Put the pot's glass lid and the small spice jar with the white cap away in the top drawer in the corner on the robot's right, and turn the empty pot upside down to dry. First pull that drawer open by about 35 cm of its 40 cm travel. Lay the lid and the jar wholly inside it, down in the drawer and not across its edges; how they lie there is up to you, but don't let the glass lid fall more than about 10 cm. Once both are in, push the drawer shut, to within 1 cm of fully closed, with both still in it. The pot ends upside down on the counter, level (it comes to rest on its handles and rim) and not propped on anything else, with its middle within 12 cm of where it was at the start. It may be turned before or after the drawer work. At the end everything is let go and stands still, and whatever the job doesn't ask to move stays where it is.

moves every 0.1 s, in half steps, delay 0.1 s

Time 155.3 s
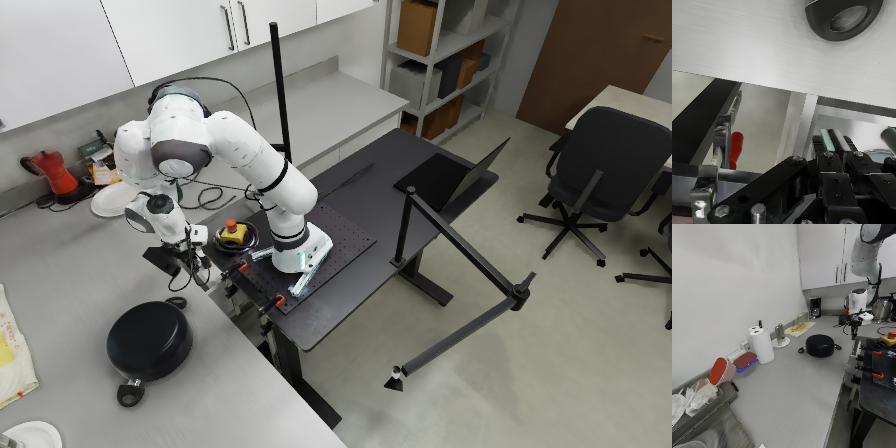C545 R375766448500600507417496556000e408616434

R533600511504496478500
R531610513504496478500
R527604510504496480500
R523606510503498484500
R521606510501498486500
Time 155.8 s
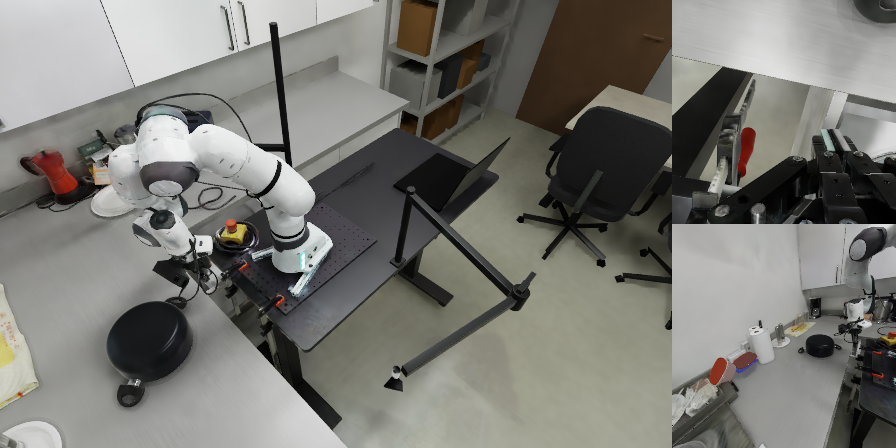C545 R381780450510599510416503554000e398628431

R517602511499498490500
R515606515499498494500
R515608515498500496500
R515606513
R511594511498500496500
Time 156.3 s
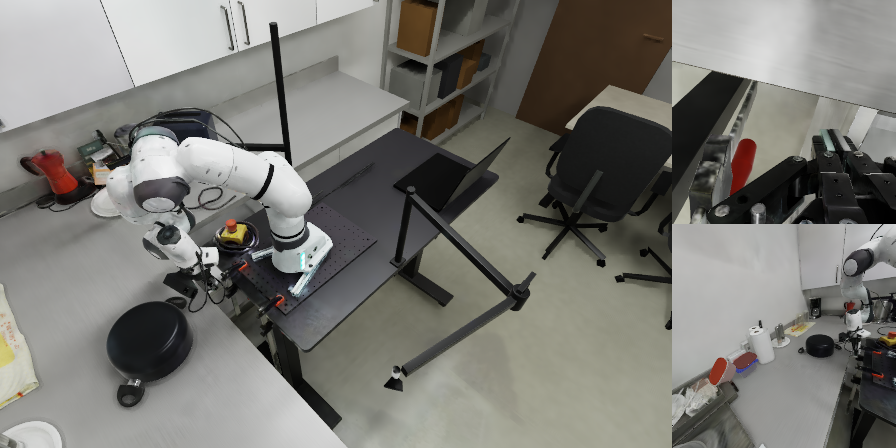C545 R384795452515598511416507554000e390640432

R509584509
R484562522502500502500
R463544533505500506500
R444528549505500508500
R433520560507502509500
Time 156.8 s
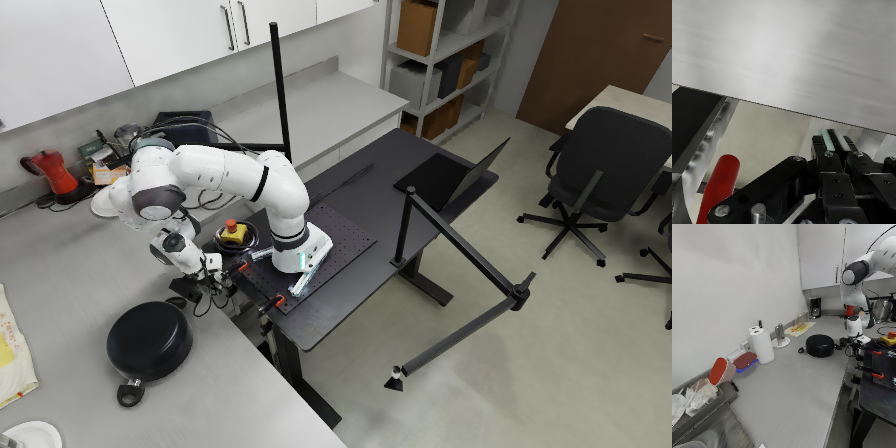C545 R384807456516598512416507554000e384650436

R433518564507502511500
R421518577507504511500
R413516584507508511500
R409516586507508511500
R426516571505506510500
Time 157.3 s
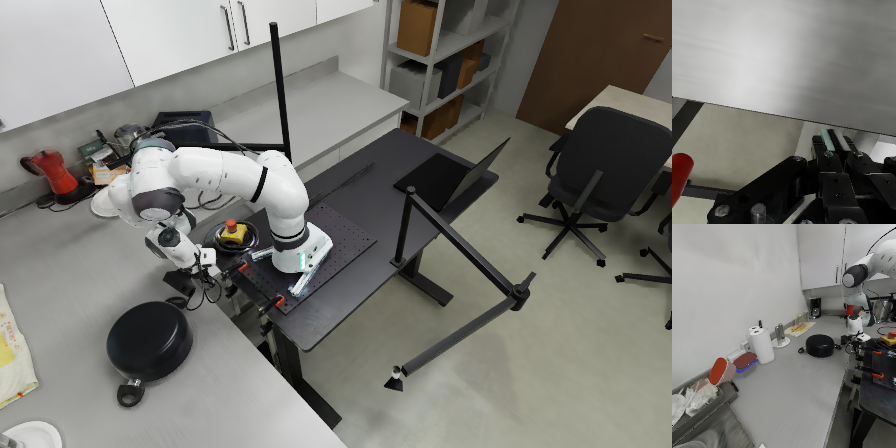C545 R374807465512598515418501557000e382653438

R428518571505508510500
R430518570505512508500
R428518573505514506500
R441518559505512506500
R436520566507516507500e483544536
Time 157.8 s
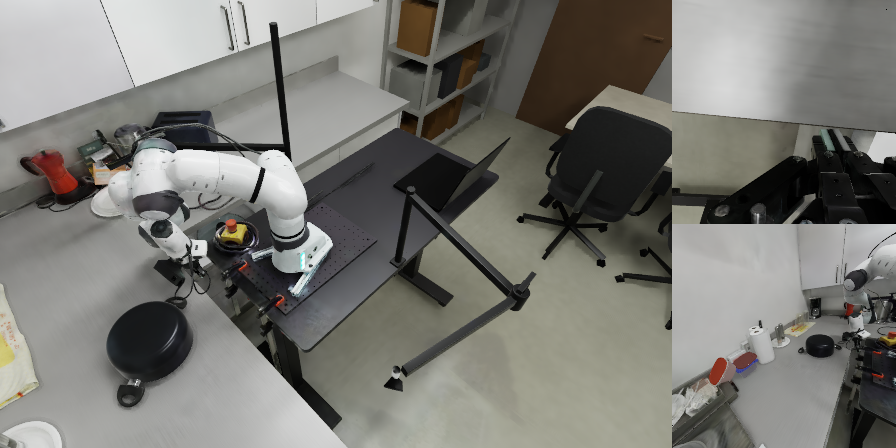C545 R362807477508598518421496561000e380656442

R432520570507520509500e483548538
R432520570507522509500
R432520572509526513500
R432520574510532517500
R440520570508538523500
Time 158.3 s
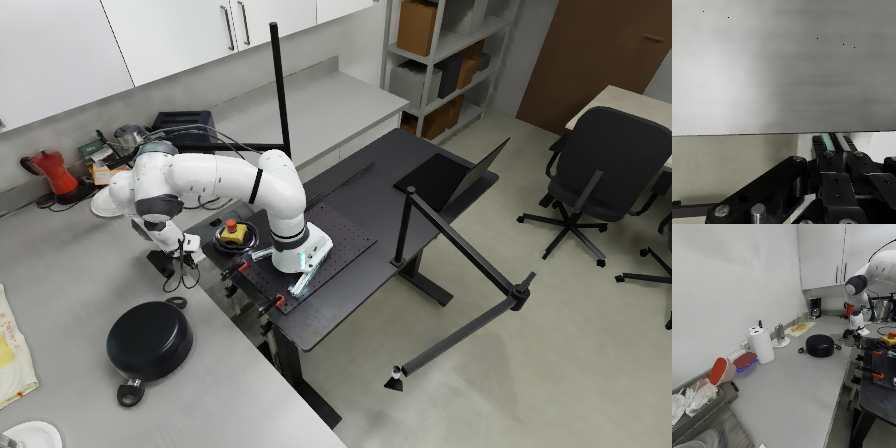C545 R352807487505598521429489569000e378661446

R448520565504544528500
R457520558501548532500
R463520555501550534500
R466514551499550536500
R470506547497550538500
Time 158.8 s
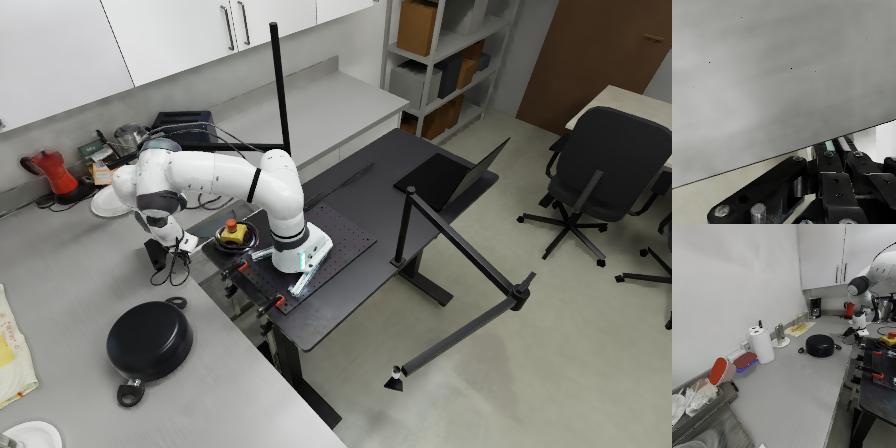C545 R343810496495597523450478584000e377662453

R474502542497552538500
R476496542497552536500e518444617
R478494544497554536500e524452612
R480496544499552536500
R480500544501552536500
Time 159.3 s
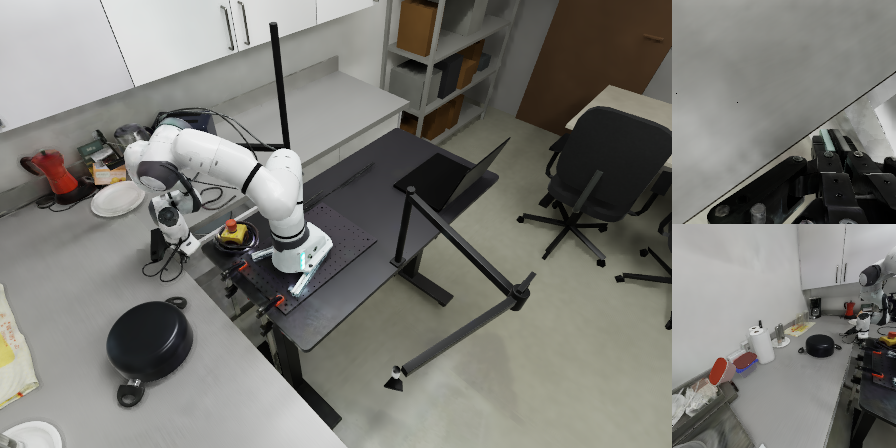C545 R339813502483595524482473595000e378656471

R482502546501550536500
R482502546499550536500
R480504546499550536500
R478504548499552536500
R476504548499552536500
